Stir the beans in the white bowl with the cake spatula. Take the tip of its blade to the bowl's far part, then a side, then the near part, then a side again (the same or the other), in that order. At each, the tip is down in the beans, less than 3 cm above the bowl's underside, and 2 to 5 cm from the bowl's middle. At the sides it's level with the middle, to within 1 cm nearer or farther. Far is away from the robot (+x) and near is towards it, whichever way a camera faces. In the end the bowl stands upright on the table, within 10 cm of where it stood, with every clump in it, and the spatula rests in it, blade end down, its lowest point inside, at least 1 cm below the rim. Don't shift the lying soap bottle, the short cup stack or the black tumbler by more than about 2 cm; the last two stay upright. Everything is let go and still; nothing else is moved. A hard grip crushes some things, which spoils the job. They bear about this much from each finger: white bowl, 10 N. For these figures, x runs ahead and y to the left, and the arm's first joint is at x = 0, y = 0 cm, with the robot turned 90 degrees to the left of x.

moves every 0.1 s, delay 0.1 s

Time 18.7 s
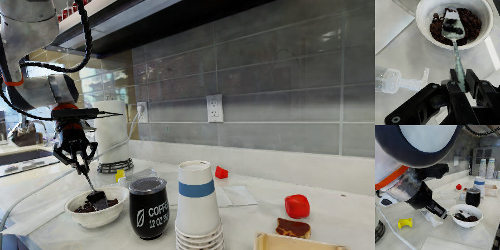C505 R420547399543577454427500432019e425435333

R497504500
R498503500
R499502500
hold
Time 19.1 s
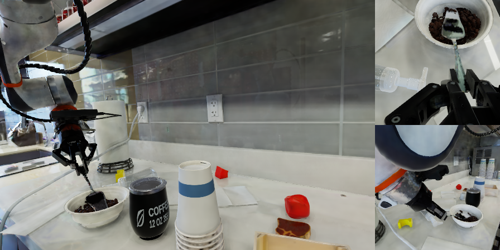C505 R419548398544577453427500431019e424435334

hold
hold
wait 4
R499500500500500501540
R499500500500500500540
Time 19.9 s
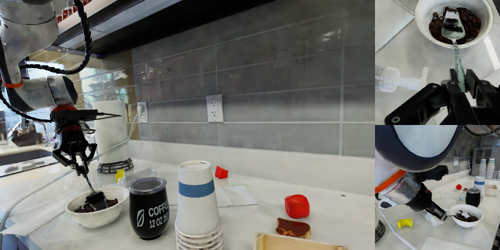C505 R419548398544577453427500431019e424435334

R499499500500500500540
R499499500500500500540
R498495501500500500540
R497491502500500500540
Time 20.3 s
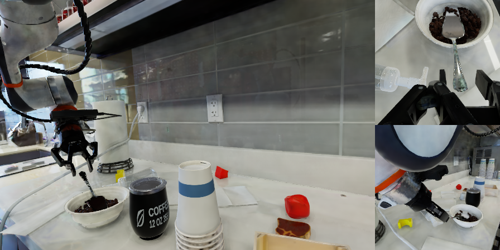C505 R419548399544577453428500431054e424435334

R495479503500500500534
R494468504500500500526
R492458504499500500518
R490451504499501500509
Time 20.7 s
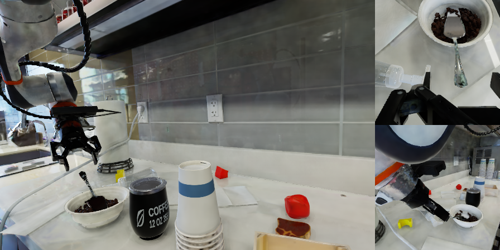C505 R418542401544577454428500431088e423435333

R491456502
R492464501
R495478498
R497488496
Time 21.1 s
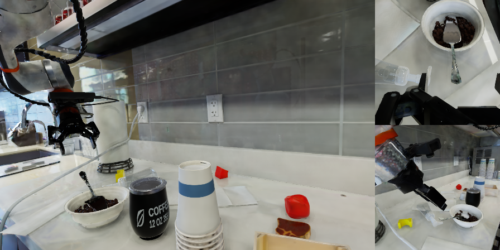C505 R416532404544577454428500431088e422434332

R498494495
R498496494
R498496494
R498496495
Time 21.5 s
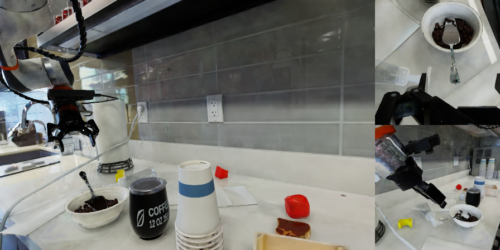C505 R416531403544577454428500431088e422434332

R499496497
R500497498
R501498499
hold
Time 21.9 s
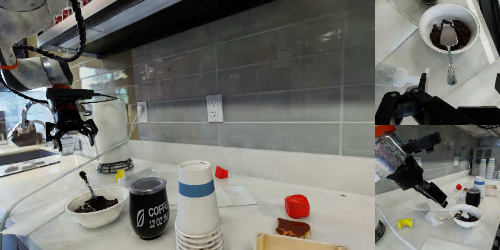C505 R415530402544577453427499431088e422433331

hold
hold
hold
hold
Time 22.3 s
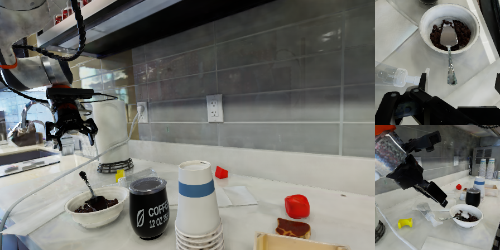C505 R415530402544577453427499431088e422433331

hold
hold
hold
hold
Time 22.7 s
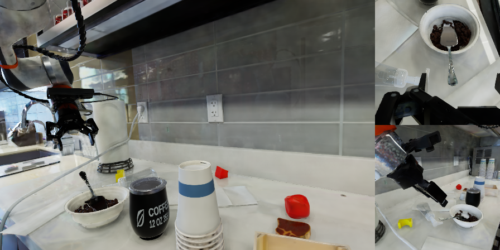C505 R415530402544577453427499431088e422433331

hold
hold
hold
hold
